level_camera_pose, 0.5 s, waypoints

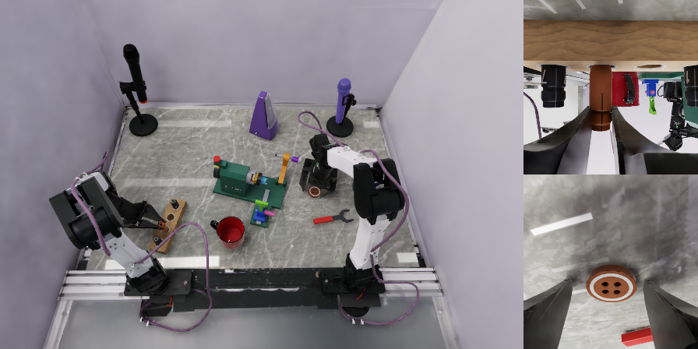R 232 963 505, 3 99 15, 97 1 -26, 75. L -305 902 333, 61 78 -15, 24 0 97, 22. Camera 978, 3 86 51, 100 -3 0
R558741376503599515597501474075 L424725333561578485524500597022

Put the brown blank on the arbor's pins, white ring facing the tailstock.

R559741376503599515596501474001 L424729333562577485524500597000
